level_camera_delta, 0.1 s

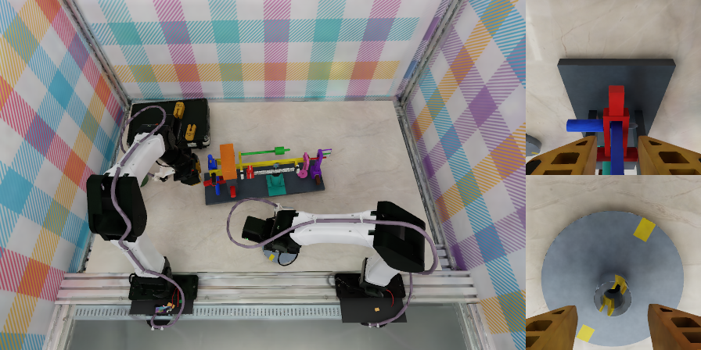R 45 904 285, 3 97 26, 100 -1 -8, 46. L -220 854 492, 37 93 4, -14 1 99, 26. Camera 960, -1 87 50, 100 1 0

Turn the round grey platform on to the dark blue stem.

R501516506501499501501 L500500500500500500501
